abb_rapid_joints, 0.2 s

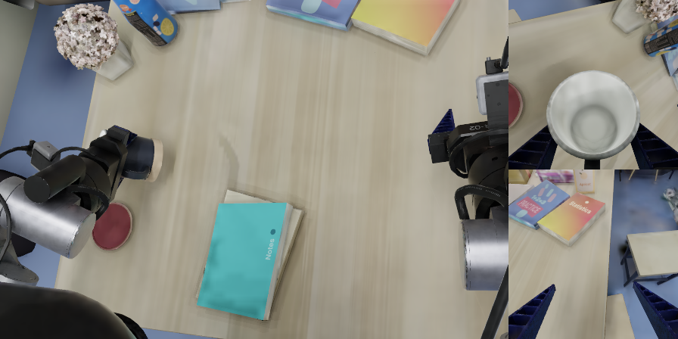R joints 1 -8 0 -120 -14 57 -96, 442 -221 137, 80 12 -59, 15 -99 0, 103. L joints 0 41 -7 -116 14 70 -3, 392 370 98, 56 23 -80, 79 -44 43, 77. Camera 150 -202 866, 25 38 -89, 11 -93 -36
T_ROB_R: MoveAbsJ [1.0,-8.3,0.2,-119.7,-13.7,57.2,-95.8], vmax, fine, tool0;
T_ROB_R: g_MoveTo 103.4;
T_ROB_L: MoveAbsJ [0.1,41.1,-7.4,-115.7,13.5,69.7,-2.9], vmax, fine, tool0;
T_ROB_L: g_MoveTo 76.6;

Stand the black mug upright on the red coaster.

T_ROB_L: MoveAbsJ [0.1,41.2,-7.3,-115.9,13.5,69.7,-2.9], vmax, fine, tool0;
T_ROB_L: g_MoveTo 35.5;
